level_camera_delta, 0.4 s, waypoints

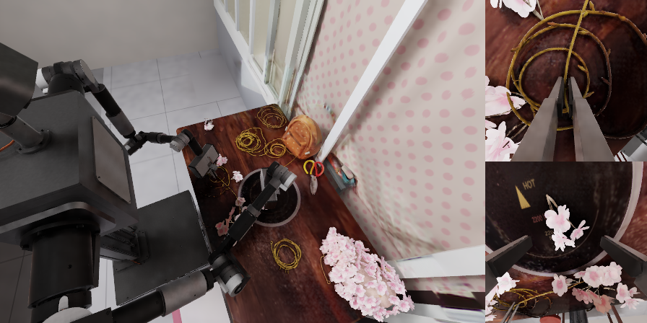R 109 904 350, 0 100 1, 7 1 -100, 82. L -143 951 496, 30 94 -17, -48 -1 -88, 4. Camera 971, 0 85 52, 100 0 0

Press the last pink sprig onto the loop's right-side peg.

R502511498499496501493 L502500503501500500496
